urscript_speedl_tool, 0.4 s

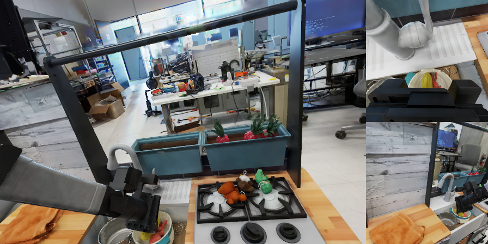R -210 502 390, 17 84 52, 95 0 -32, 40. Camera 573, -8 38 92, 98 20 0

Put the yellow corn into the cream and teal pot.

speedl(in_tool([0.056, 0.008, -0.125, 0.00, -0.02, -0.01]), a=5)
rq_move(117)
